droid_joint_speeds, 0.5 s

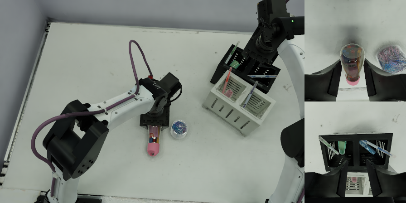R joints 9 125 127 -67 20 35, 493 -269 181, 43 -27 -86, -51 -86 1, 43. L joints -40 118 84 -49 -3 -40, 289 49 28, 12 -5 -99, 1 -100 5, 46. Camera 20 51 845, 41 2 -91, 6 -100 1

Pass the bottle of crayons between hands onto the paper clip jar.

[-0.01, -0.06, -0.36, 0.42, 0.00, -0.01, 0.51, 0.00, 0.00, 0.00, 0.00, 0.00, 0.00, 1.00]
